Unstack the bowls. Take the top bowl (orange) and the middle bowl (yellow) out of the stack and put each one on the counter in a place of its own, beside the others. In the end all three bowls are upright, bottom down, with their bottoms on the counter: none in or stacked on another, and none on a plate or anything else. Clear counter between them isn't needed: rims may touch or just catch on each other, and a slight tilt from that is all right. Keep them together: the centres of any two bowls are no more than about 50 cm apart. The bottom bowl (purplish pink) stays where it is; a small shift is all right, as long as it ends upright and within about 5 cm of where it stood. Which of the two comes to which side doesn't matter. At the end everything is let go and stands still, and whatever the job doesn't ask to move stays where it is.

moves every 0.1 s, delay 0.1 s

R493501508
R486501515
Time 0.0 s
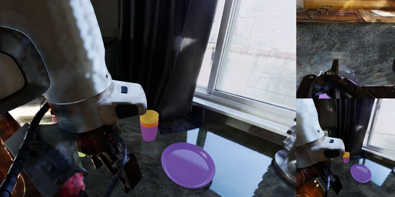C529 R481582301511599505421505561088e370481249

R477502526500499500500
R469501533500498499500
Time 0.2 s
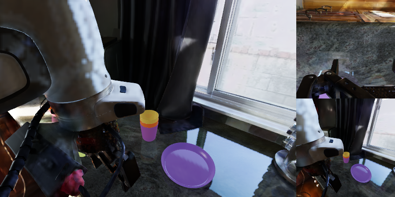C529 R480582303510599504421506561088e370481249

R466500536
R463499536501497499500
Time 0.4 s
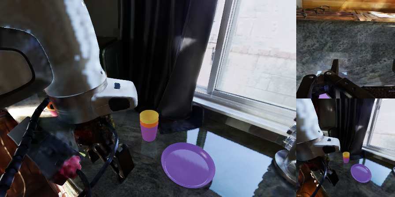C529 R476583308510599504420506560088e370481249

R463499536501496499500
R462499535501496499500
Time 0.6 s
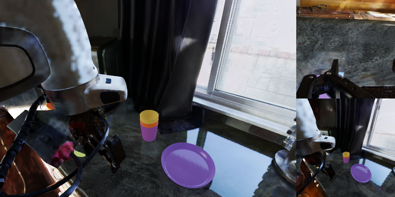C529 R471584314511599503419507558088e369481248

R471499525501497499500
R471499525501497499500
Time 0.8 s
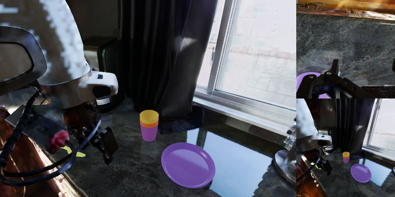C529 R467584319511599503417507556088e368482247

R470499527501496499500
R466500532500495499500
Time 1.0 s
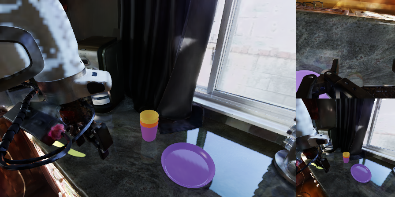C529 R463584323511599503416508554088e368482247

R473499525500496499500
R472500526500496499500
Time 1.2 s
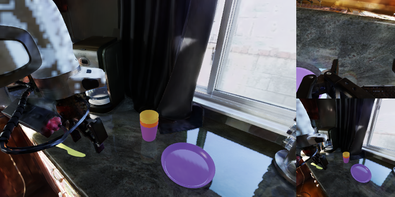C529 R459584328512599503414509551088e368482246

R471500527500496499500
R468501532500495499500
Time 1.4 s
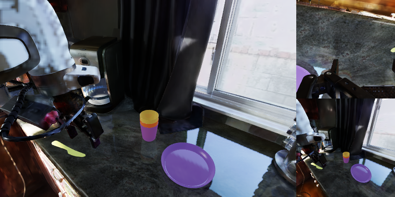C529 R455585332512599503413509549088e369482246

R474500525501496499500
R474501526500496499500
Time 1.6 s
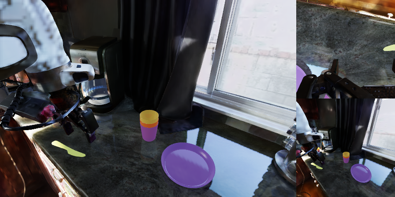C529 R450585336513599503412510546088e369482246

R474502529500496499500
R470503534500495499500
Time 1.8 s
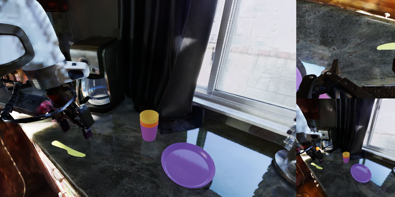C529 R447585340513599503411511543088e370482246

R476503528500497499500
R476503530500496500500
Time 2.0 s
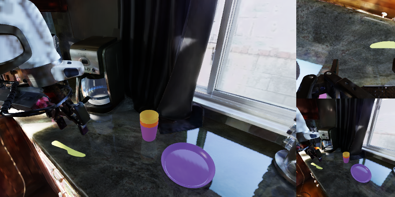C529 R442585344514599503409512541088e370482247

R476501533500496500500
R472500538499495500500
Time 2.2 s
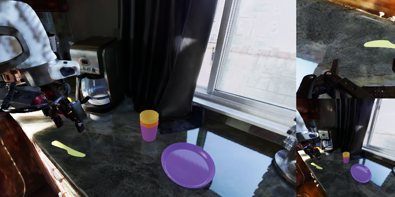C529 R438586347515599503408513538088e371481248

R478500532499496500500
R477500533499496500500
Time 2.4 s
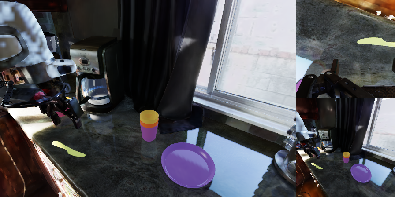C529 R434586352515599503407513535088e372480249

R476501535499496500500
R471501540499495500500
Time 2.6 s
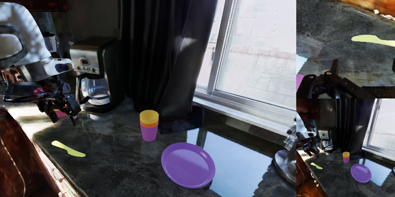C529 R431587355516599502407514533088e374479251

R477500533499496500500
R476501534499496500500
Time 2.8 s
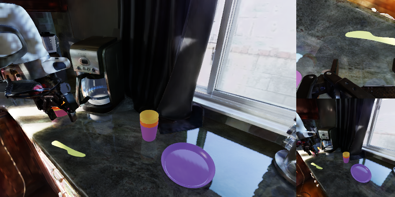C529 R427587360517599502406515530088e375479254

R475501536499496501500
R470501540499495500500
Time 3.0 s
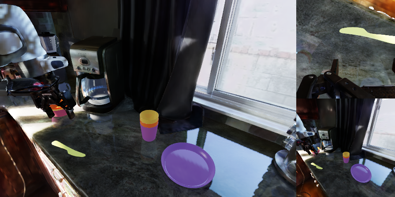C529 R424587364517599502405516527088e376478257

R476501533499496501500
R475501535499496501500
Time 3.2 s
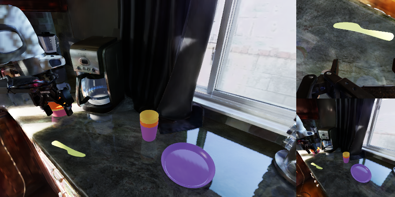C529 R419587369517598502404516524088e377477260

R474501536499496500500
R470501540499495500500
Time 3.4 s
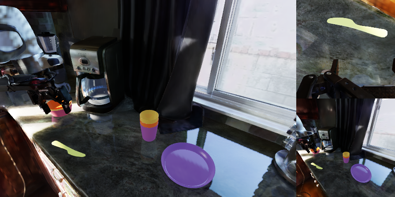C529 R416588373517598502404516521088e379476263

R476501533499496500500
R477502534499496499500
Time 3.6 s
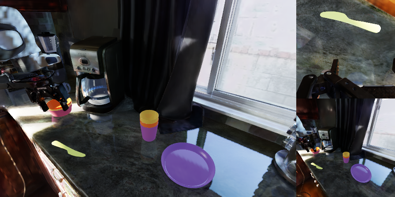C529 R411588377517599502403516519088e380476267

R477501536499495499500
R473501540498494498500
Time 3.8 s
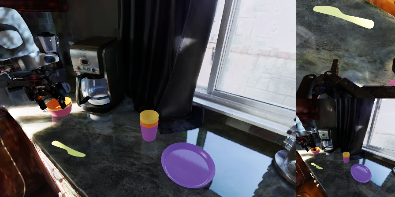C529 R407589381517599502403516516088e381476271

R479501533499496498500
R477501534498496499500
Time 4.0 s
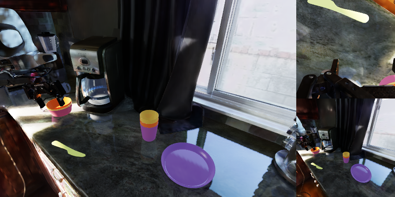C529 R403589386517598503402517513088e382476274

R476501535498495499500
R473501539497494498500
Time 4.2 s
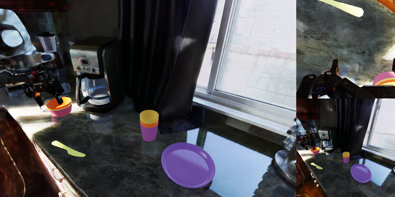C529 R400589390518598503402517510088e383476278

R479500530497496498500
R477501531497496498500
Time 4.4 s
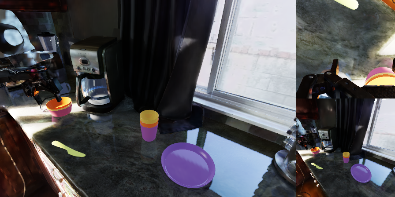C529 R396590395518598504402518507088e384476283

R476501533497496498500
R472500537497495498500
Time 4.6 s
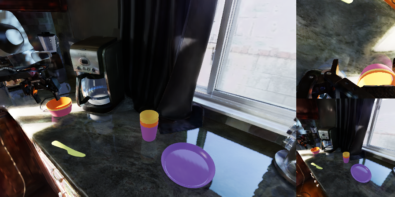C529 R392590399518598503402518504088e386477287

R478500530497496498500
R478501532497496499500
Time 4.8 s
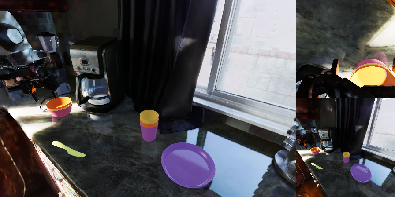C529 R388590403519598503402519501088e387477291

R477501534497496498500
R473500539497496498500
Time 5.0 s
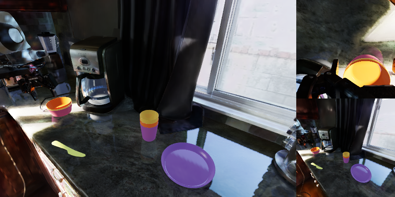C529 R384591407519598503402519499088e388479296

R478500531498497498500
R478501531498498499500
